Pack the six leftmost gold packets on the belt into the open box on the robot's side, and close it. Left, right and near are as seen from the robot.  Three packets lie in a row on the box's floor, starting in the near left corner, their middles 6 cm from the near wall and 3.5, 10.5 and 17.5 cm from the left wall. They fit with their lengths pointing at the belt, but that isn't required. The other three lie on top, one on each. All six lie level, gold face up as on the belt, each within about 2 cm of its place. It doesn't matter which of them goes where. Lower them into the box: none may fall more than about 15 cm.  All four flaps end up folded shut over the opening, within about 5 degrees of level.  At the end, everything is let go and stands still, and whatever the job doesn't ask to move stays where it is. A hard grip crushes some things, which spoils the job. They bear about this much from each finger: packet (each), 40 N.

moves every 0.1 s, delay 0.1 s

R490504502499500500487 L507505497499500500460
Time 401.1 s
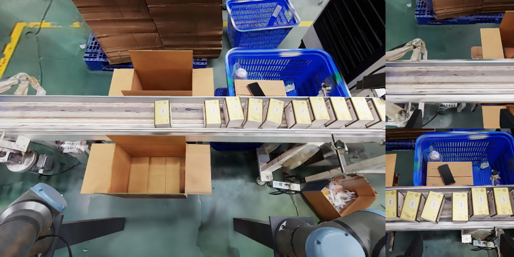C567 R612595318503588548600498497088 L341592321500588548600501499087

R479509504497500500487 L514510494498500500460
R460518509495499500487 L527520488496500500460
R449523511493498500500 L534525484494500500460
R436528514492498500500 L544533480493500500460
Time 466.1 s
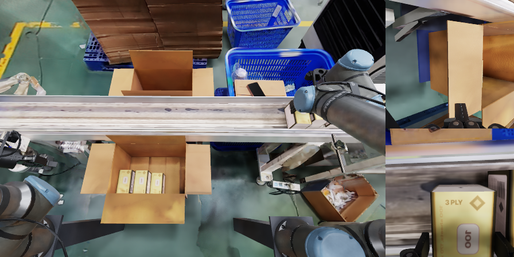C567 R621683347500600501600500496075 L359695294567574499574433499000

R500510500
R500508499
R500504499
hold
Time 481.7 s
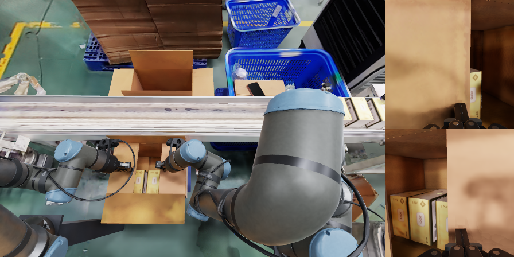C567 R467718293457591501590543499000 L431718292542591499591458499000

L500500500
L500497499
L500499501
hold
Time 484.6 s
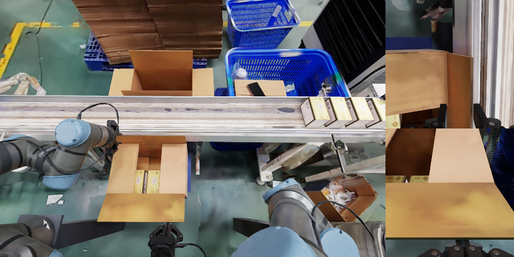C567 R475713242500569573600500500000 L422690321500595531502469595034

R500455534486501500500
R500461540485500500500
R500474550483500501500
R500482553482500501500
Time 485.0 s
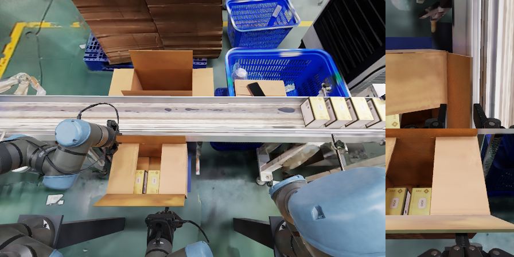C567 R476698254500580560600500499000 L422690321500595531502469595034

R499498557481501500500
R499507556481500500500
R498521552482500500500
R500529548482500500500
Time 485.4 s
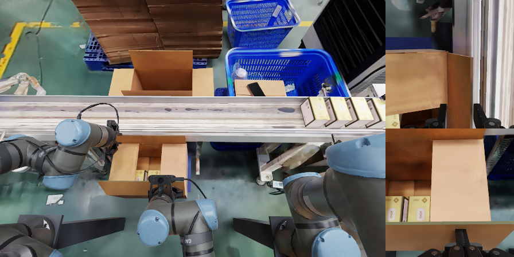C567 R476697274500592540600500499000 L422690321500595531502469595034

R499539538483500500500
R500542532484500500500
R499538518490500500500
R499531511495500500500
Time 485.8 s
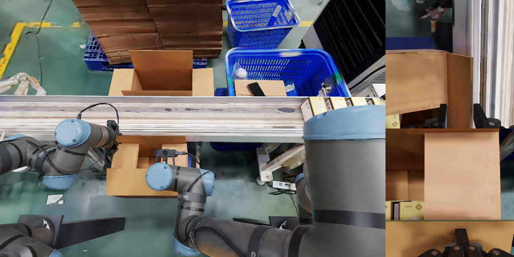C567 R476709286500598522600500499000 L422690321500595531502469595034

R499519503
R500512502
R499504501
R500503501
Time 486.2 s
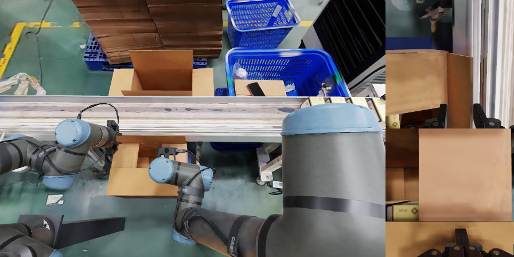C567 R476717289500598517600500500000 L422690321500595531502469595034

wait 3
L500500501
L500500502
L500500503
L501500504
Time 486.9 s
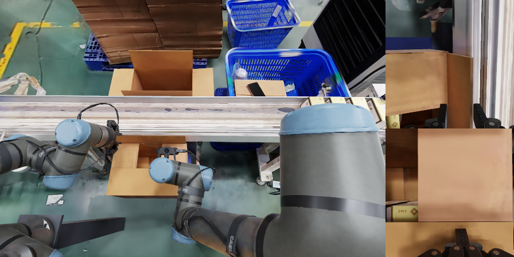C567 R476717289500598517600500499000 L422690321500595531502469595034

L501500504
L500501502
L500501501
L500502500
